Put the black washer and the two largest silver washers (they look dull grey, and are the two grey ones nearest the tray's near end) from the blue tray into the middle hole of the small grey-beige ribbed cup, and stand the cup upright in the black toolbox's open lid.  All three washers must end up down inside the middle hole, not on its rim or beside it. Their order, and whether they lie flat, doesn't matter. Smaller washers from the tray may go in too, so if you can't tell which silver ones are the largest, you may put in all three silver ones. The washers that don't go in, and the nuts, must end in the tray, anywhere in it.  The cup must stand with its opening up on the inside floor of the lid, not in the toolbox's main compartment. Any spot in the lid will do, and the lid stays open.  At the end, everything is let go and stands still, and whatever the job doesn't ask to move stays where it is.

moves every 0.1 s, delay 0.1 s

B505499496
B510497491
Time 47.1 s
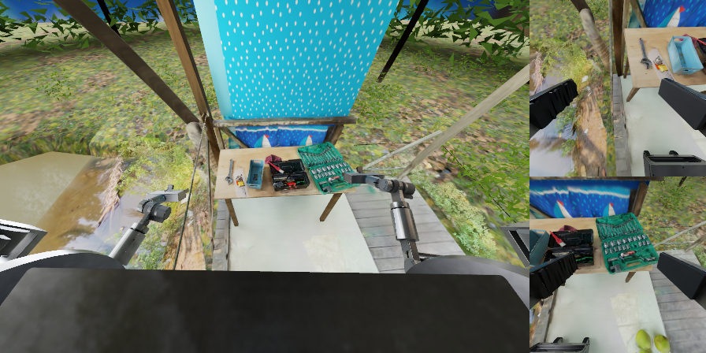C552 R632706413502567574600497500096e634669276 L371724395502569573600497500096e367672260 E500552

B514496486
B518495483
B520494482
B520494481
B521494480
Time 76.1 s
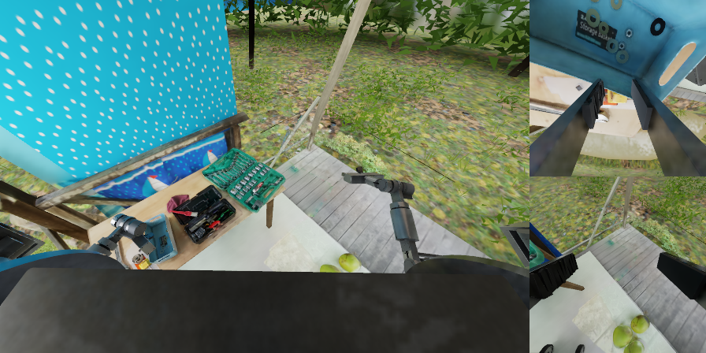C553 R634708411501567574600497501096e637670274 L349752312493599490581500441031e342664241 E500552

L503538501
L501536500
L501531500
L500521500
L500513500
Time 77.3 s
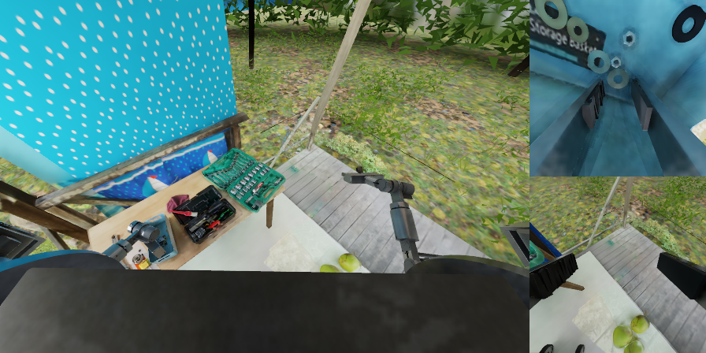C553 R634708411501567574600497501096e637670274 L350771313493599490580500440031e348667245 E500552

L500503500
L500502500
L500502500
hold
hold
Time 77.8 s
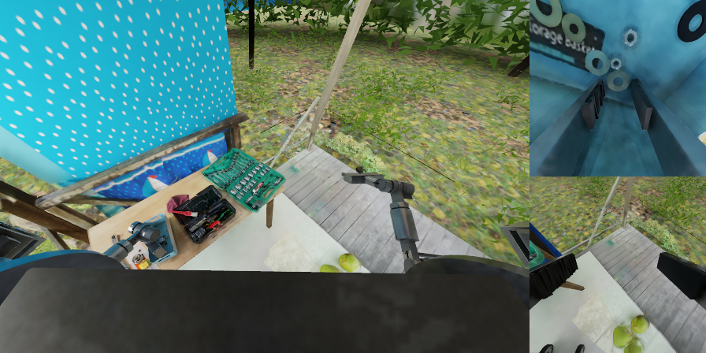C553 R634708411501567574600497501096e637670274 L350772313493599490580500440031e348667245 E500552

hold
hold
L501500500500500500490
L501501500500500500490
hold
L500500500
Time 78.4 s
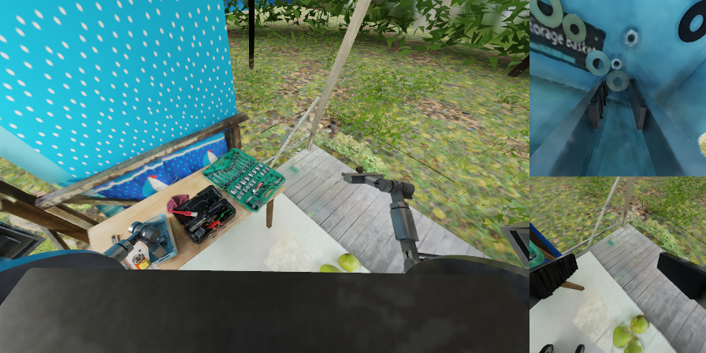C553 R634708411501567574600497501096e637670274 L351772313493599490580499440024e347667245 E500552

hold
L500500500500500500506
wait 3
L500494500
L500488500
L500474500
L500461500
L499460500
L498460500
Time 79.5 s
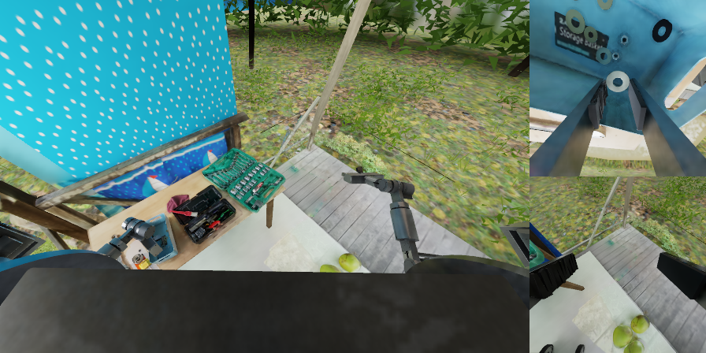C553 R634708411501567574600497501096e637670274 L351754312493599490580499440024e345665241 E500552

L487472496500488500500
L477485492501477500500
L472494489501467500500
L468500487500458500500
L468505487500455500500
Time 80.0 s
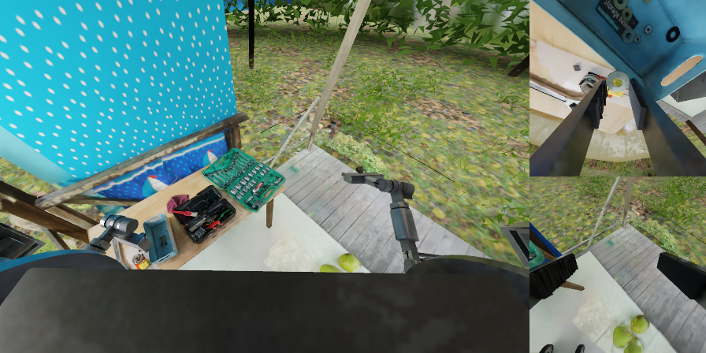C553 R634708411501567574600497501096e637670274 L338748308499599488599500488024e345665237 E500552

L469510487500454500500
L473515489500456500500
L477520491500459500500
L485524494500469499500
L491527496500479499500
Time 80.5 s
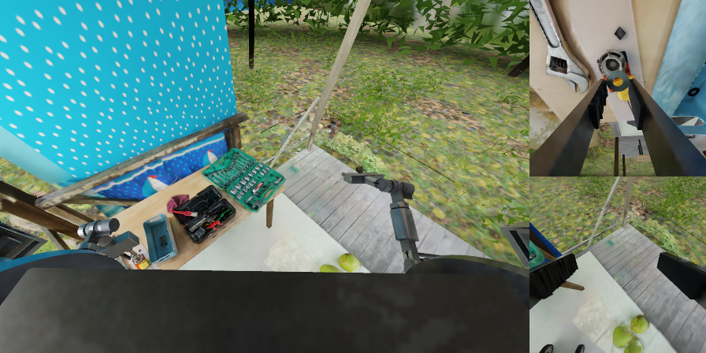C553 R634708411501567574600497501096e637670274 L323759302508599491576500565024e352668238 E500552

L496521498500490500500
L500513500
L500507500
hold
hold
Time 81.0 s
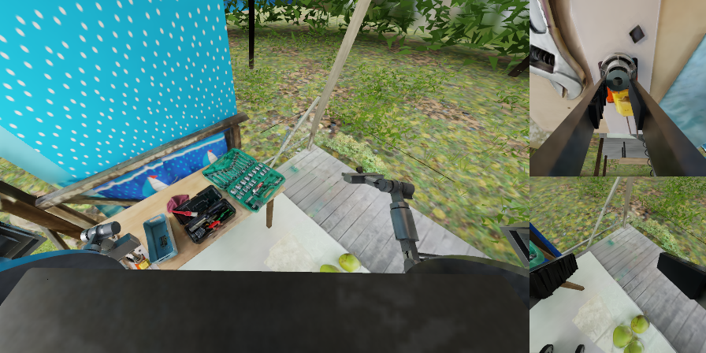C553 R634708411501567574600497501096e637670274 L323764302509599492572500569024e354669239 E500552

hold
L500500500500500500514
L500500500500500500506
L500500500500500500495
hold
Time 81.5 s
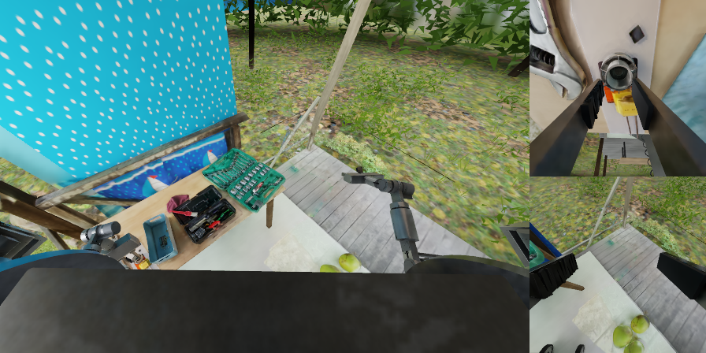C553 R634708411501567574600497501096e637670274 L323764302509599492573500569031e354669239 E500552

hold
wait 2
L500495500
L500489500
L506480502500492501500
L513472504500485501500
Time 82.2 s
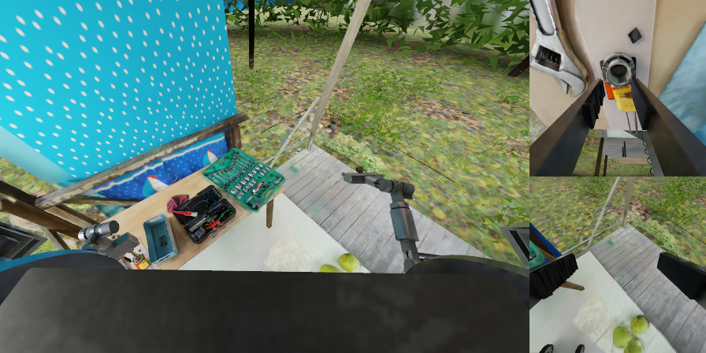C553 R634708411501567574600497501096e637670274 L324758302508599492569500573031e358670239 E500552

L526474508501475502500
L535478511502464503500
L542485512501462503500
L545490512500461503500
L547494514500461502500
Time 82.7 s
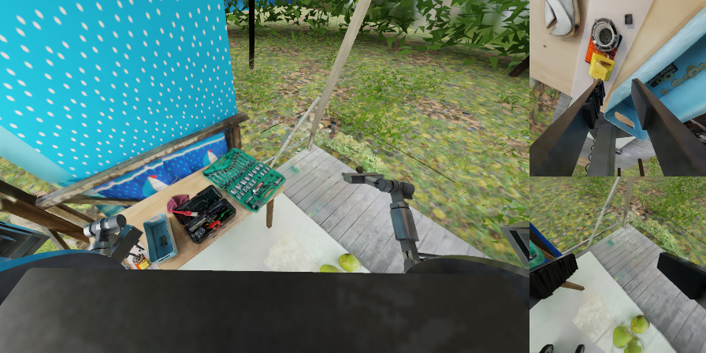C553 R634708411501567574600497501096e637670274 L342747307505600498509502600030e380672241 E500552

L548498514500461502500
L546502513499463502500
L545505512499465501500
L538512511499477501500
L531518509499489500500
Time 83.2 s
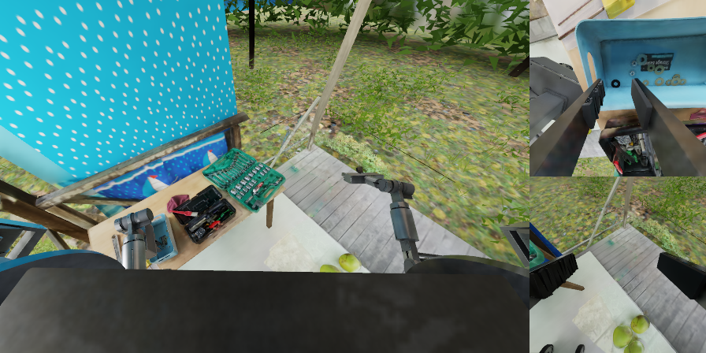C553 R634708411501567574600497501096e637670274 L365749313502600498447503584030e407671248 E500552

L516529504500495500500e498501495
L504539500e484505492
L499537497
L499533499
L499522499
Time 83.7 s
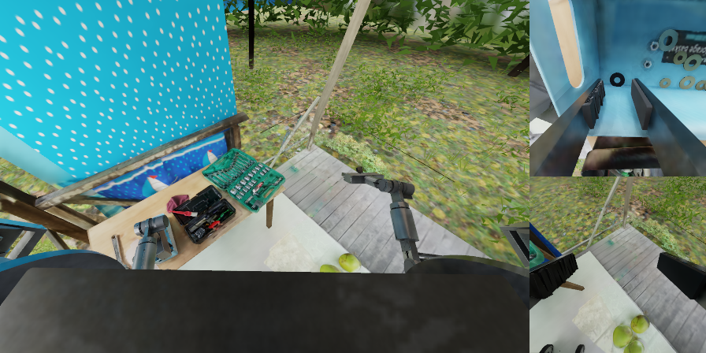C553 R634708411501567574600497501096e637670274 L369768314502600498443502582030e407671248 E500552

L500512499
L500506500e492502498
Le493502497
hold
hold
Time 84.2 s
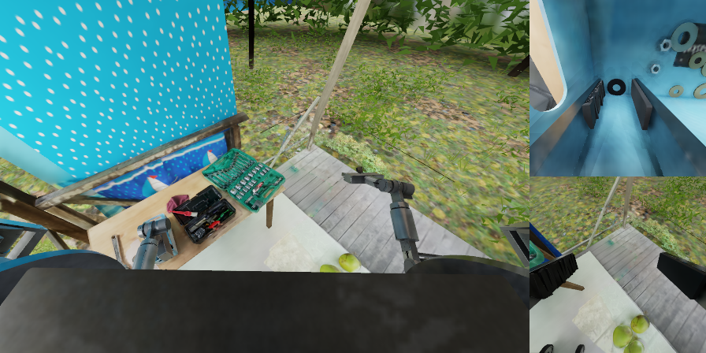C553 R634708411501567574600497501096e637670274 L369770314502600498443502582030e405671248 E500552

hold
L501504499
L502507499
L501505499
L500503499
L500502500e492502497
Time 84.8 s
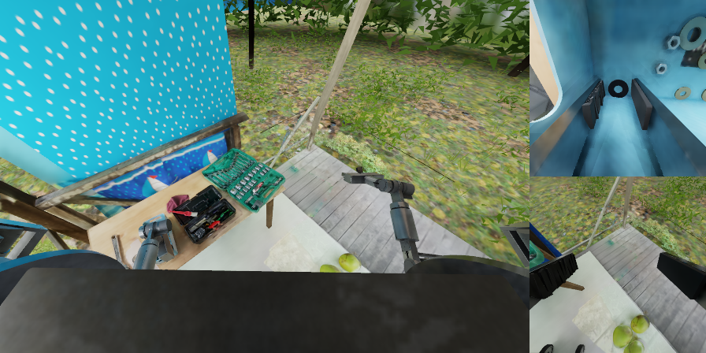C553 R634708411501567574600497501096e637670274 L370772314502600498443503582030e404671247 E500552

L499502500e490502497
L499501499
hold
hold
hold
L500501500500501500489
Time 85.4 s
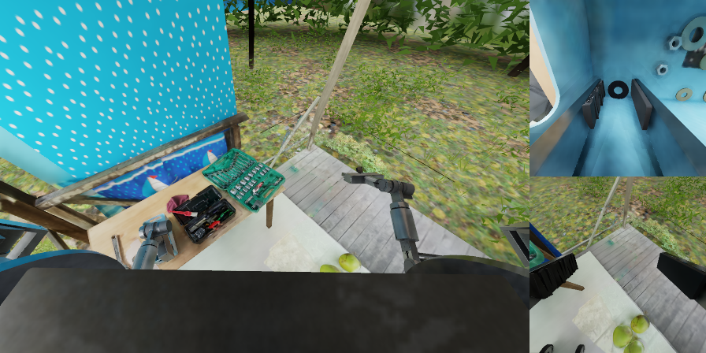C553 R634708411501567574600497501096e637670274 L370773314502600498443503582027e402672246 E500552

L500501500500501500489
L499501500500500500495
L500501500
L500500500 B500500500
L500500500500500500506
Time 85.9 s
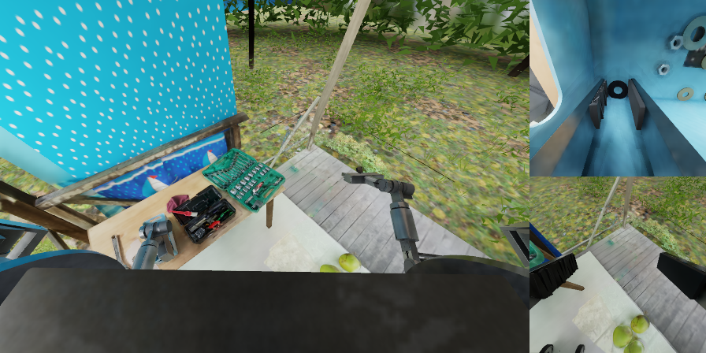C553 R634708411501567574600497501096e637670274 L370772314502600498443503582023e402672246 E500552

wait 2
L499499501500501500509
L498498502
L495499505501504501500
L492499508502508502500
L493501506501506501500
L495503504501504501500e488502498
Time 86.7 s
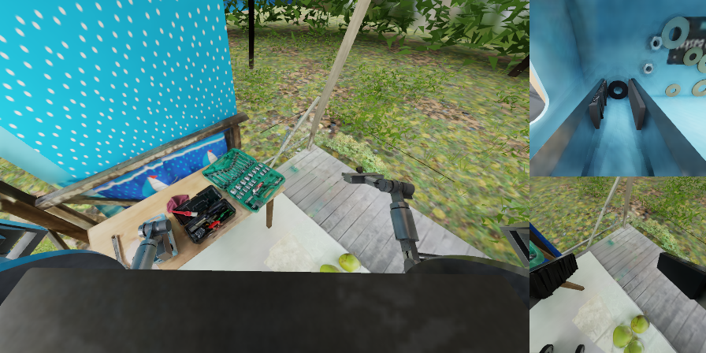C553 R634708411501567574600497501096e637670274 L367772316500600500450501587023e400672246 E500552

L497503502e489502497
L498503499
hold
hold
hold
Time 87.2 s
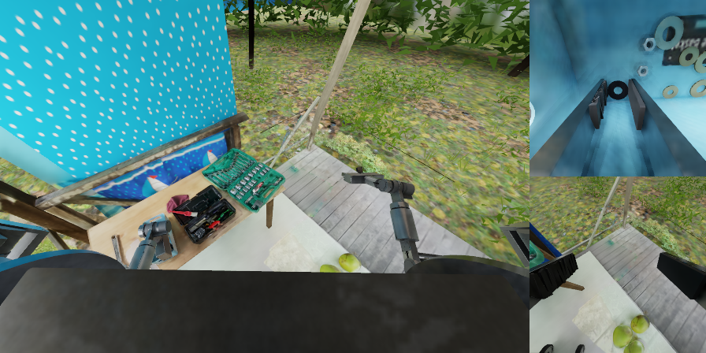C553 R634708411501567574600497501096e637670274 L366773317500600501452499588023e398672245 E500552

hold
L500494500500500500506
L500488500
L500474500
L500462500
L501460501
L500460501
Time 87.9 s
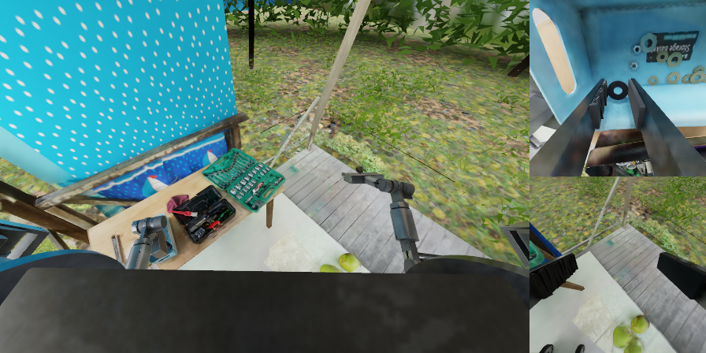C553 R634708411501567574600497501096e637670274 L366757317500600500452500588023e397672243 E500552

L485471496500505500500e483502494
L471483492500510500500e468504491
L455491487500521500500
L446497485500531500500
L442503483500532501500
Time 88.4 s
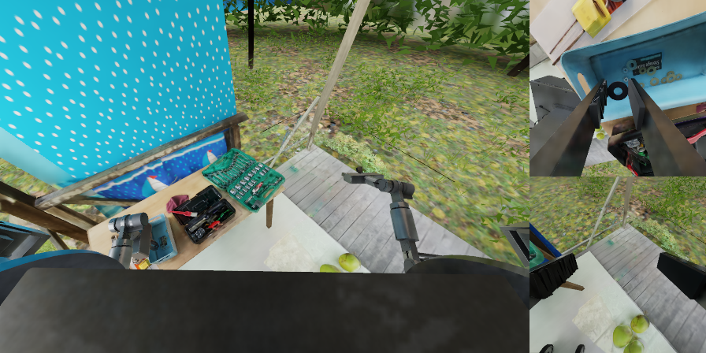C553 R634708411501567574600497501096e637670274 L349747312501600500483500599023e381672238 E500552

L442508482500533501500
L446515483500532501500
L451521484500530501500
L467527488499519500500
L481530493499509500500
